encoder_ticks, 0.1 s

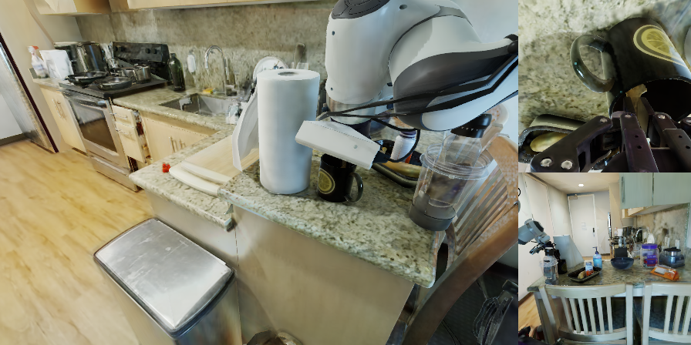R joints 7 4 17 -120 -34 121 118, 553 127 97, 20 -42 -89, 96 25 10, 10. Camera 266 594 381, 69 -51 -52, -60 -80 -2
2126,2092,2238,683,1658,3420,3388,10

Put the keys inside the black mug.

2126,2084,2237,666,1641,3440,3410,0
